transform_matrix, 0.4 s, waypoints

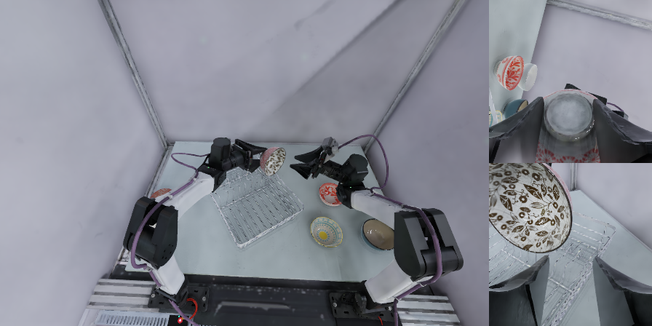R 420 -98 259, 44 90 10, 90 -44 3, 42. L 442 31 265, 67 -70 -26, 28 -8 96, 49. Camera -83 70 830, 65 3 -76, 4 -100 -1
right matrix: -0.067 0.898 0.435 0.420 -0.075 -0.440 0.895 -0.098 0.995 0.027 0.096 0.259; gripper: 0.042
left matrix: 0.687 0.279 0.671 0.442 0.713 -0.084 -0.696 0.031 -0.138 0.957 -0.256 0.265; gripper: 0.049

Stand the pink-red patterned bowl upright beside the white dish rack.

right matrix: -0.060 0.894 0.443 0.427 -0.074 -0.447 0.892 -0.088 0.996 0.020 0.092 0.260; gripper: 0.043
left matrix: 0.680 0.295 0.671 0.444 0.719 -0.091 -0.689 0.031 -0.142 0.951 -0.274 0.257; gripper: 0.006
